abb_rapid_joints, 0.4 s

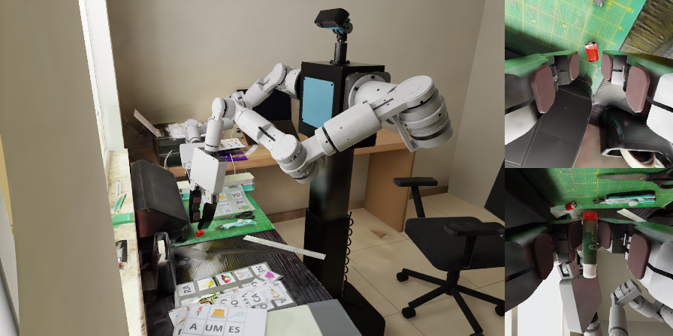R joints -68 37 59 -81 123 73 89, 472 -180 122, 6 90 -43, -100 7 3, 24. L joints -142 -114 163 -65 -33 97 82, 538 -35 55, 20 -4 -98, -32 94 -10, 44. Camera 752 1148 711, -32 -88 -34, -94 34 0
T_ROB_R: MoveAbsJ [-67.5,37.2,58.7,-81.3,122.8,73.2,88.7], vmax, fine, tool0;
T_ROB_R: g_MoveTo 23.9;
T_ROB_L: MoveAbsJ [-142.2,-114.5,162.9,-65.0,-33.1,96.9,81.7], vmax, fine, tool0;
T_ROB_L: g_MoveTo 44.5;

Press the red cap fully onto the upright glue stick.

T_ROB_R: g_MoveTo 23.6;
T_ROB_L: MoveAbsJ [-141.7,-114.2,162.9,-64.9,-33.1,96.2,82.0], vmax, fine, tool0;
T_ROB_L: g_MoveTo 44.2;
